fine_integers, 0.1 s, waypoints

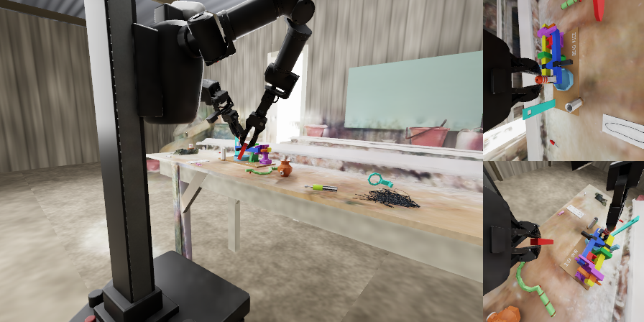R 316 -133 121, 2 51 -86, 49 -75 -43, 18. L 499 46 141, 51 -11 -85, 19 98 -1, 25. Camera -577 -840 258, 76 62 -18, 63 -77 0
31559,-13323,12070,-25387,-6604,-2053,1777,49927,4632,14114,2505,25833,-808,2505

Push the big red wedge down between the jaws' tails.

31485,-13300,12124,-25382,-6619,-2037,336,49999,4519,13456,2460,25858,-814,887
